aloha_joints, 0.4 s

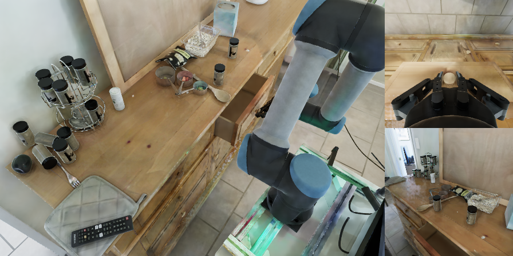R joints -260 -53 133 -170 -57 91, 338 -369 107, 54 9 -84, -16 99 0, 34. Camera 3 480 1054, 42 -46 -78, -73 -68 0
[-4.538, -0.927, 2.326, -2.970, -0.995, 1.581, 0.40]

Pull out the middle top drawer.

[-4.629, -0.957, 2.359, -2.918, -0.996, 1.475, 0.00]
